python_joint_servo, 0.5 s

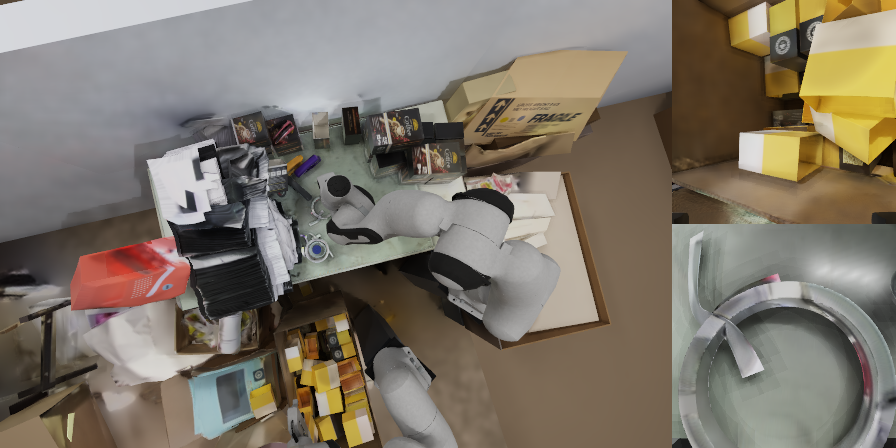R joints 8 39 4 -117 6 160 -13, 582 -81 23, 6 9 -99, 90 -44 1, 72. L joints 76 32 0 -139 -60 141 -58, 142 570 -14, 48 -31 -82, -68 46 -57, 78. Camera 448 41 1137, 6 -7 -100, -74 -68 1
right.servo_j([0.137, 0.682, 0.077, -2.045, 0.099, 2.795, -0.226])
right.gripper.move(0.072)
left.servo_j([1.329, 0.565, 0.006, -2.419, -1.039, 2.459, -1.016])
left.gripper.move(0.078)

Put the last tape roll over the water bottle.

right.servo_j([0.140, 0.684, 0.077, -2.041, 0.099, 2.795, -0.221])
right.gripper.move(0.070)
